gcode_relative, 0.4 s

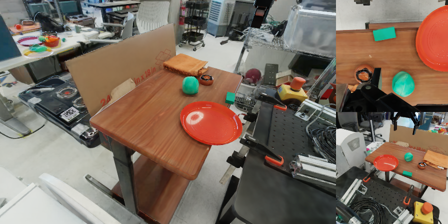R 442 10 264, -1 -2 -100, -5 100 -2, 87. Camera 381 510 347, 39 -66 -64, -83 -56 6

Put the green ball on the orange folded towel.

G91 G1 X76.1 Y1.6 Z-74.4 A1.0 B-0.6 C-0.8 S87.4
